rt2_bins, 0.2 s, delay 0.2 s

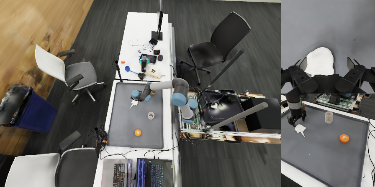R 605 -77 44, -2 -18 -98, -98 20 -2, 85. Camera 519 569 1502, 3 -45 -89, -100 -7 0

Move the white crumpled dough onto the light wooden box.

0 128 128 128 129 128 128 0
